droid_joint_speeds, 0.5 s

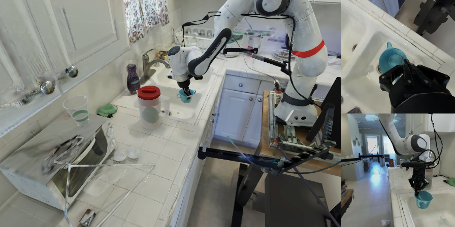R joints -10 35 19 -109 -32 125 -6, 563 21 82, -19 -28 -94, -57 81 -12, 5. Camera 321 1041 780, 26 -74 -62, -94 -33 0

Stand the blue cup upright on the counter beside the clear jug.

[0.12, -0.15, 0.07, -0.25, -0.13, 0.09, 0.06, 1.00]
